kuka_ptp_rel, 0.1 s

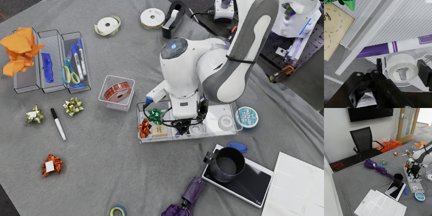R joints 3 35 0 -120 36 150 -122, 550 65 19, -3 29 -96, -100 -2 2, 57. Camera 863 257 863, -30 -34 -89, -75 66 0

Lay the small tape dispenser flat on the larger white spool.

PTP_REL {A1 -0.01, A2 -0.07, A3 0.05, A4 -0.14, A5 0.03, A6 0.04, A7 -0.02}
GRIP(52.3)
